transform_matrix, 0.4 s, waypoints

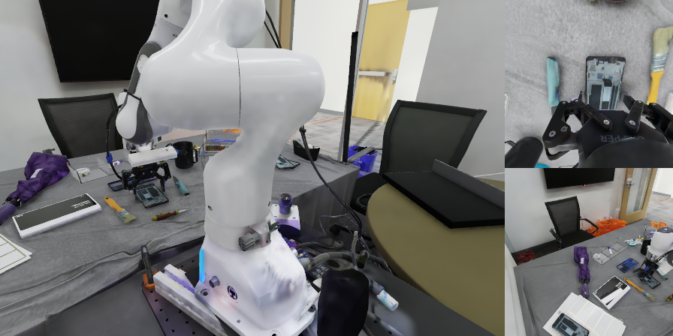R 516 3 4, -1 0 -100, 3 100 0, 88. Camera -315 224 433, 72 -58 -38, -63 -78 0
matrix: -0.999 0.035 -0.008 0.516 0.035 0.999 0.000 0.003 0.008 -0.001 -1.000 0.004; gripper: 0.088

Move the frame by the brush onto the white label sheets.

matrix: -0.999 0.034 -0.005 0.517 0.034 0.999 0.000 0.002 0.005 0.000 -1.000 0.004; gripper: 0.056
